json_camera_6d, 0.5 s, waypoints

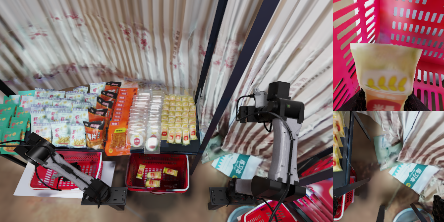R 365 22 796, -4 11 99, 100 1 3, 94. L -521 396 1088, 27 64 72, -8 -73 68, 36. Camera 1415, 2 -56 -83
{"right": {"position": [0.365, 0.022, 0.796], "rotation": [0.004, -0.994, 0.112, 0.999, 0.008, 0.035], "gripper": 0.094}, "left": {"position": [-0.521, 0.396, 1.088], "rotation": [-0.959, 0.244, 0.147, -0.081, -0.727, 0.682], "gripper": 0.036}}

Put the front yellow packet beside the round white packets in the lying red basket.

{"right": {"position": [0.365, 0.022, 0.796], "rotation": [0.004, -0.994, 0.112, 0.999, 0.008, 0.035], "gripper": 0.094}, "left": {"position": [-0.521, 0.425, 1.157], "rotation": [-0.965, 0.178, 0.191, -0.013, -0.764, 0.646], "gripper": 0.033}}
